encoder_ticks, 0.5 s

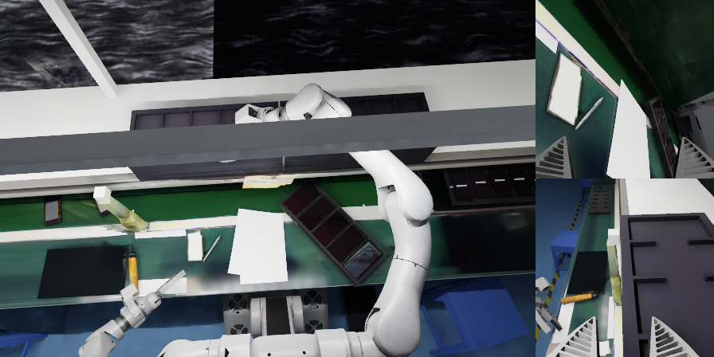R joints 24 -27 -69 -78 51 -51 62, 554 146 629, 0 76 -65, 100 -1 -2, 49. L joints 108 54 -1 -60 -80 22 -69, 271 383 138, 67 -66 -34, -1 -47 88, 104. Camera 52 24 1540, 40 -1 -91, -5 -100 -1
2316,1743,1262,1160,2625,1470,2750,49,3277,2658,2038,1361,1136,2297,1259,104

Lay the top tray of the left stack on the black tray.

2338,1794,1244,1243,2602,1518,2791,50,3277,2658,2038,1361,1136,2297,1259,105
